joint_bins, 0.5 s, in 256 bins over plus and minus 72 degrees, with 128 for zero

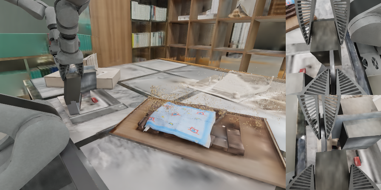R joints 17 -25 -107 -121 82 -42 -28, 259 183 211, 7 54 -84, 99 -14 -1, 76. L joints 105 82 -24 -110 -16 -4 -61, 250 275 216, -7 -50 -86, -99 12 1, 11. Camera 62 -642 433, 57 72 -39, 78 -62 0

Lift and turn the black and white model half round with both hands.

117 131 135 128 137 126 108 154 99 133 156 136 128 115 122 13
